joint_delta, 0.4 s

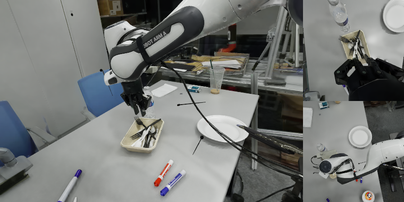R joints -4 49 2 -68 -14 117 -87, 759 -77 164, 0 -20 -98, -100 -2 0, 32. Camera 353 395 514, 53 -73 -44, -83 -56 -8

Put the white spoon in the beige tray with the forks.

R495511506520506492494501
